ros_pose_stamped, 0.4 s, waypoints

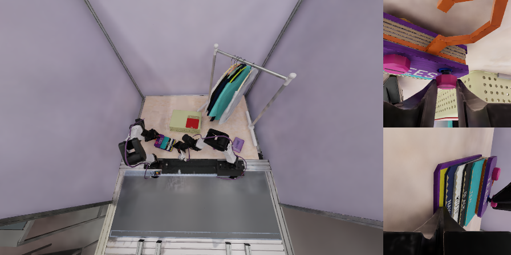R 153 170 17, -19 88 -44, 9 47 88, 0. L 230 310 68, 12 -22 -97, 95 32 4, 23. Camera -164 -15 962, 47 3 -88, 1 -100 -3
right_pose: {position: {x: 0.1531, y: 0.1696, z: 0.0169}, orientation: {x: 0.009, y: -0.850, z: -0.517, w: 0.106}}
right_gripper: {position: 0.0000}
left_pose: {position: {x: 0.2303, y: 0.3100, z: 0.0676}, orientation: {x: 0.581, y: 0.804, z: -0.058, w: 0.114}}
left_gripper: {position: 0.0235}

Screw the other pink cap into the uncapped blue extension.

right_pose: {position: {x: 0.1526, y: 0.1678, z: 0.0142}, orientation: {x: 0.000, y: -0.856, z: -0.505, w: 0.108}}
left_pose: {position: {x: 0.2289, y: 0.3097, z: 0.0634}, orientation: {x: 0.585, y: 0.802, z: -0.062, w: 0.104}}
left_gripper: {position: 0.0072}
